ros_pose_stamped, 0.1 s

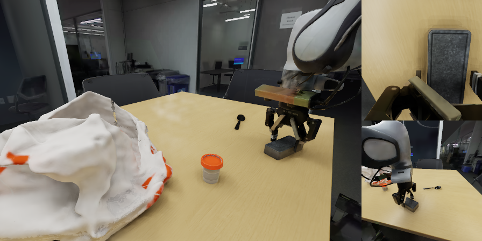R 394 -41 25, -1 0 -100, 100 7 -1, 69. Camera 104 450 281, 84 -41 -36, -43 -90 1
pose: {position: {x: 0.3936, y: -0.0414, z: 0.0245}, orientation: {x: -0.682, y: -0.732, z: 0.002, w: 0.005}}
gripper: {position: 0.0687}

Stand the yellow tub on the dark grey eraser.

pose: {position: {x: 0.3924, y: -0.0321, z: 0.0594}, orientation: {x: -0.681, y: -0.732, z: 0.000, w: 0.002}}
gripper: {position: 0.0695}
